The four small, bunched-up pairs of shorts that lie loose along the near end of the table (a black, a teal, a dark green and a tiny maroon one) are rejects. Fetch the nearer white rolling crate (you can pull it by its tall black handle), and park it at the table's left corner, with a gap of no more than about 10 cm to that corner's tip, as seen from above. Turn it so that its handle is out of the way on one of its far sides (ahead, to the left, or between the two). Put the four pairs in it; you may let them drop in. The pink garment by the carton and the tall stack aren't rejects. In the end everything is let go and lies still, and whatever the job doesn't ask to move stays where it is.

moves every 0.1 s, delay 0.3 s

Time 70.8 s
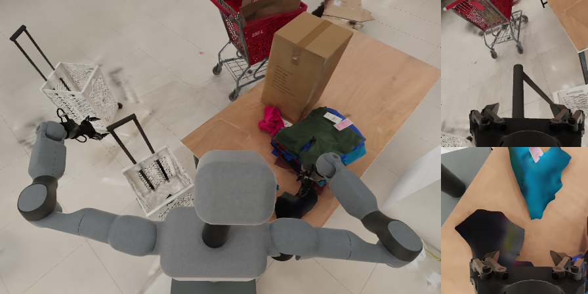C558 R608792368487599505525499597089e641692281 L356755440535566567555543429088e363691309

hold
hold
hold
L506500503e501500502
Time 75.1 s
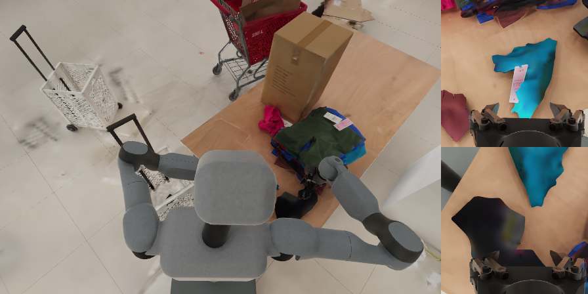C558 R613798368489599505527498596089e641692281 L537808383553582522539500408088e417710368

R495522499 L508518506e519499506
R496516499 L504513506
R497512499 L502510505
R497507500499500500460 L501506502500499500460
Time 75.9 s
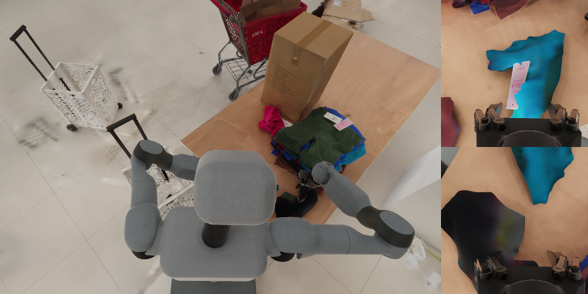C558 R612813369489599504527499596069e642694289 L543820386552582522539500408069e428712371

R499501499500500500460 L499501501500500501460
R499501499500500500460 L498501501500500501460
L498501501
R499494499 L498495501
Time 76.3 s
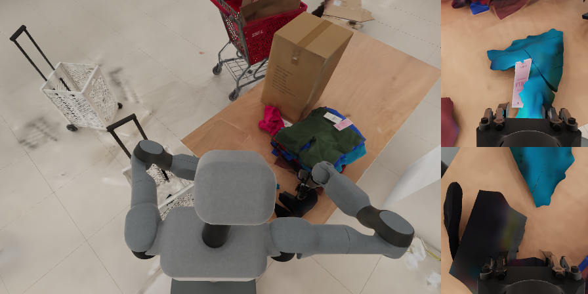C558 R612813369489599504527499596052e642694289 L543820386552582522539500408053e428712371

R499488499 L499489501
R501477502 L500477500
R502468505 L503468500e497475504
R499459508 L502459501e496467504
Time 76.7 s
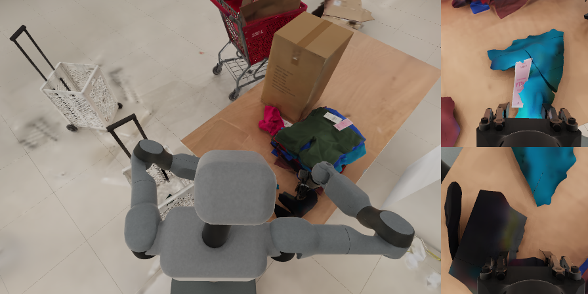C558 R611812368489599503527500596052e642694288 L542819386551583522539500408052e428711371

R496453509 L501454500
R487453515 L497452500
R480456520 L496451502
R474458522 L494451503e492453497
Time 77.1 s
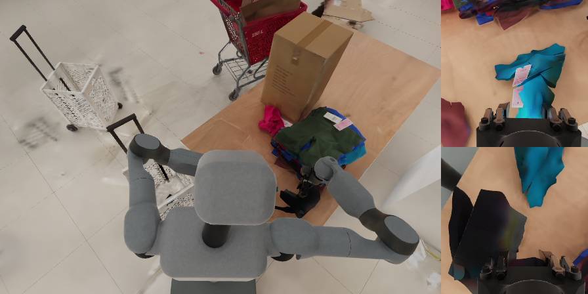C558 R611800368489599502527501596052e642693285 L542806386551583522540500408052e426701372

R473458523 L495451502e495446495
R473458523 L493453503
R472458523 L492455502
R482474516 L497470502e495471492
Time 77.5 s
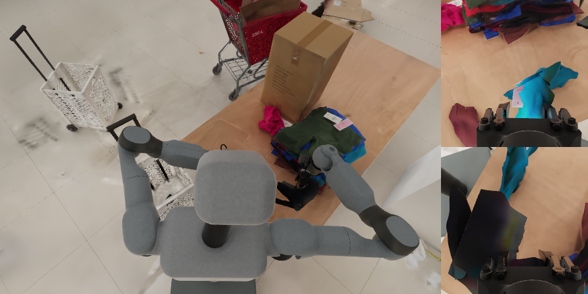C558 R603783373489599502528501596052e642694287 L539788387551583522540500408052e421687371

R493490510 L502488500e502482497
R500498503 L500500497
R500498503 L501499497
R501498503 L502498498
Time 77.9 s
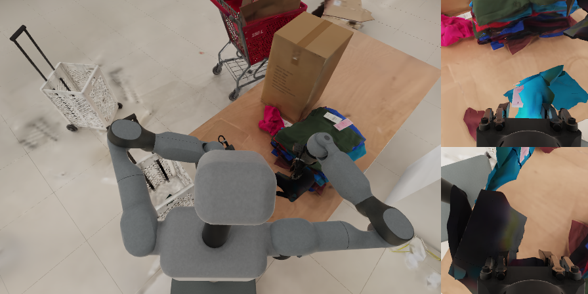C558 R595771379489599503527500596052e641695294 L536774389552583523540500408052e418674369

R501498502 L502498499
R500498502 L502498499
R500498501 L501498499
hold
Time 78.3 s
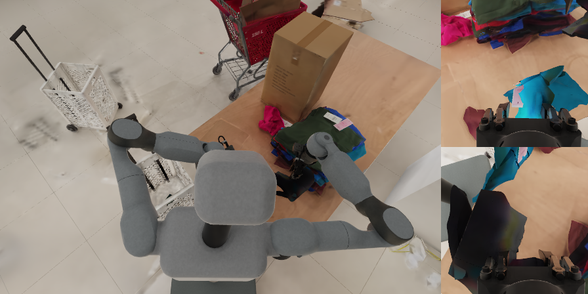C558 R595771379489599503527500596052e641695295 L536774388551583522539500408052e419673368

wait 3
L499502503499499499490e499501500
L495509511497496498490e497503500
L486519526495493497490e494505499
L477529538494490496490e492507499
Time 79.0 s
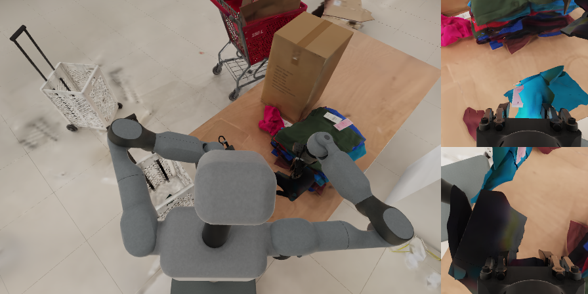C558 R595771380489599504527499596051e641695295 L537774388552583522539500408052e419673368

L466535551494487495490e490508498
L454541559494486495490e488510498
L438544567496486495490e487511497
L424545570499487494490e486511496
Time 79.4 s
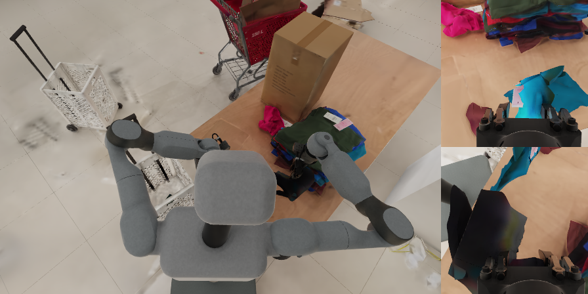C558 R595771380489599504527499596051e641695295 L532781398556580521548490413052e416674368

L407545569502488496490e485512495
L388546562504490499490e484513495
L377541550505494501490e484514494
L369536538506498504460e484514493
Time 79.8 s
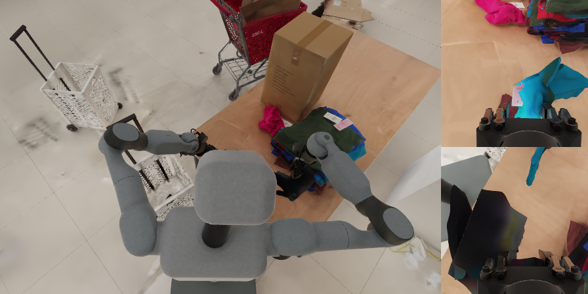C558 R595771380489599504527499596051e641695295 L509795423561574527560479422051e411678366

L371526524507502506462e485513493
L372520509506505509463e485512493
L378514495504508510463e486511493
L390508485503511511464e488510493
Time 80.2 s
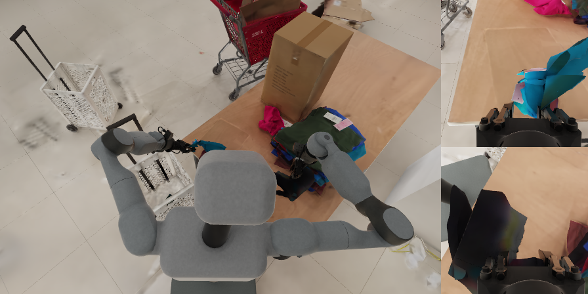C558 R595771380489599504527499596051e641695295 L464808441562570536562484423037e405683364

L403503480502511512490e489509494
L417500477500511511490e491507494
L433499477498510509490e493508495
L450499482498507508490e495506496
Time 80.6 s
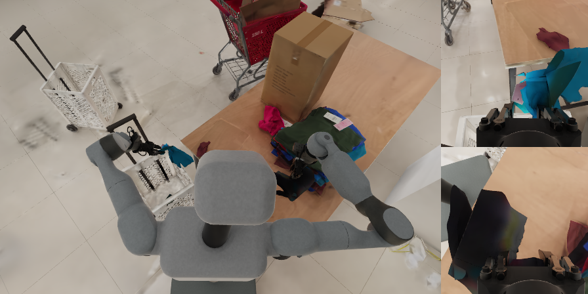C558 R595771380489599504527499596051e641695295 L418812437558575531552496415037e400688361

L470499490499504505490e497503498
L487500495500502502490e499502499
L495501499
L497502499
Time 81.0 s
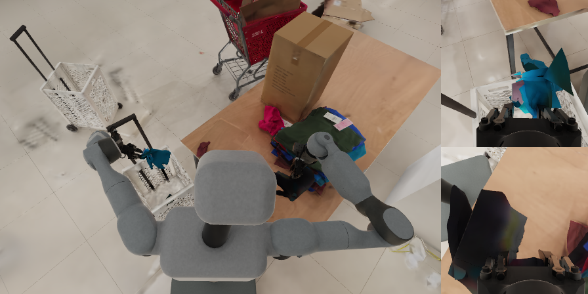C558 R595771380489599504527499596051e641695295 L395812429553582523541499409036e397690359

L497502499
L497502499
L498501499
L498501499
hold
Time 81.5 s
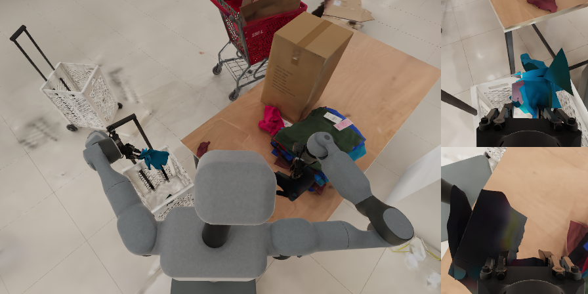C558 R595771380489599504527499596051e641695295 L393812428552582522539500408036e397690359

hold
L499499500500500500540
L500499500500500500540
L500499500500500500540
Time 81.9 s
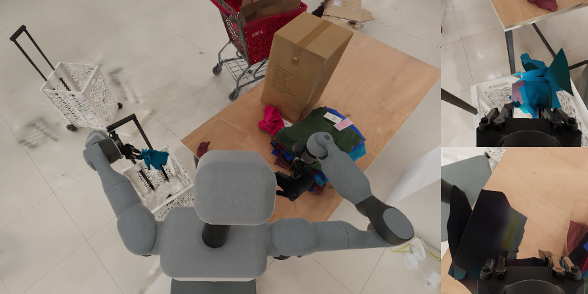C558 R595771380489599504527499596051e641695295 L392812428552582522540500408036e397690359

L500499500500500500529e495499496
L500500500500500500515e495499496
L502499501500500500507
hold
